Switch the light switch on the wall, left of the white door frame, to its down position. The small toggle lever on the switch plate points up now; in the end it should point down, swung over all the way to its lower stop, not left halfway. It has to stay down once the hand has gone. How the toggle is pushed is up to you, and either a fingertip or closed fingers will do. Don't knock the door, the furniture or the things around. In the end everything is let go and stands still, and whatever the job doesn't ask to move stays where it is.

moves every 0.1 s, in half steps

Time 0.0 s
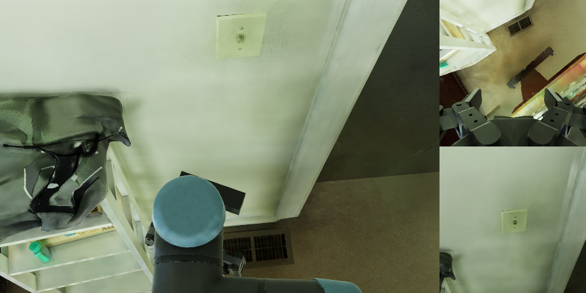C567 R489712293499600502594502466085

R504494517510498499460
R511488531518496498460
R521478563537490494460
R527474582547488493460
R535466604561484491460
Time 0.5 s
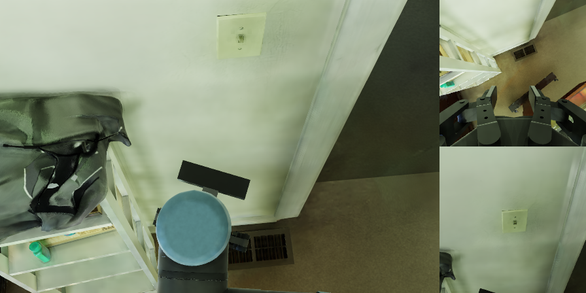C567 R493707305501596527596506473040

R536462613565484491460
R539460619570484490464
R537460619570484490480
R537460617570482490495
R537460617570482490500
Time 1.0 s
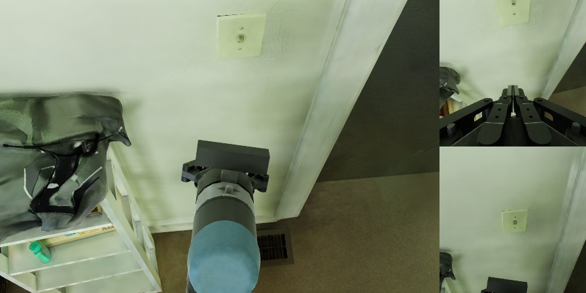C567 R501696333501566575599508491001

R537462617570482490500
R537464617569484492500
R533470604561484491499
R530474592553486494499
R521482565537490494499
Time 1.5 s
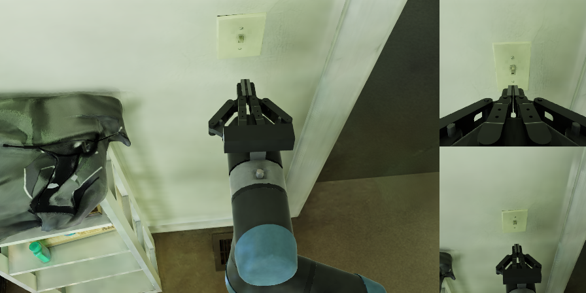C567 R509686357493522597600502507001

R517488546527494497499
R508496521512498497499
R503502508
hold
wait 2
R496498518504500500499
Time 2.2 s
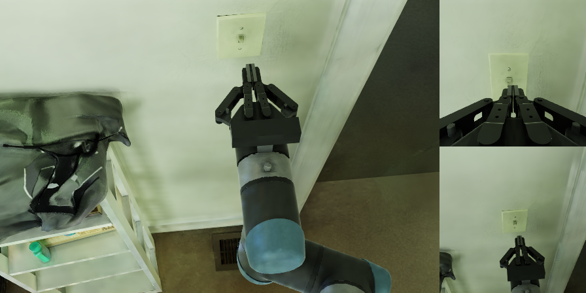C567 R510685361492513599600500509001

R490494533510500501499
R486488555516500502499
R485486563518500502499
R487490559516500502499
R491496545510500501499
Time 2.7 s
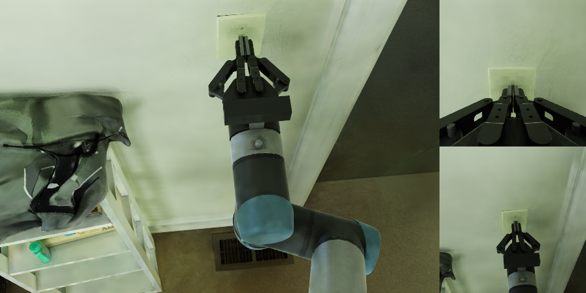C567 R507682373492502600600500508001

R495504526
R498508516
R499514506
R500516504
R500520500
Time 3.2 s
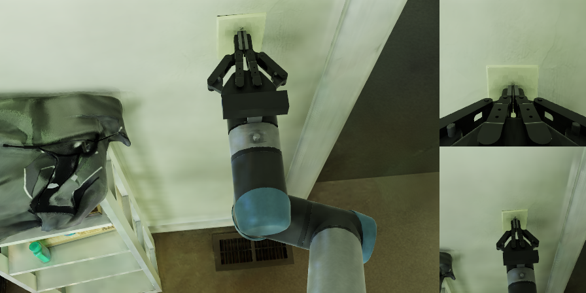C567 R507684376492500600600499508001

R500522500
R498522498
R498520498
R500514498
R500510500
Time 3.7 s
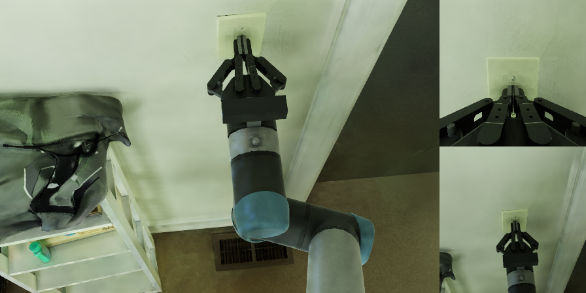C567 R507687376492500600600499508001

R500508500
R500506500
R500506498
R500506498
hold
